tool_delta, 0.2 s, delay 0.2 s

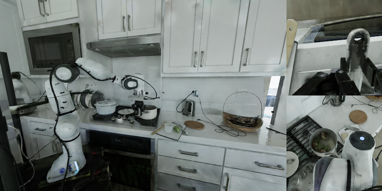R -34 311 852, 1 100 0, -94 1 35, 26. Camera 473, 0 17 99, 100 0 0

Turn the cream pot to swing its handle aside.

R483485502499501494480
